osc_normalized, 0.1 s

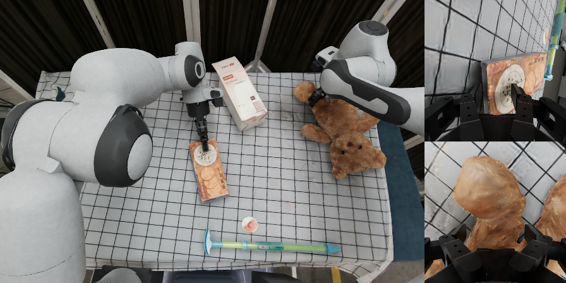R 690 -362 44, -2 0 -100, 63 -78 -1, 82. L 475 49 34, -72 -22 -66, -63 -18 75, 42. Camera 163 5 841, 37 2 -93, 8 -100 1

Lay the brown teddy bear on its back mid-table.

[-0.045, -0.012, 0.057, -0.009, 0.015, 0.003, -0.92, 0.037, 0.016, 0.000, -0.013, 0.033, -0.011, 0.00]
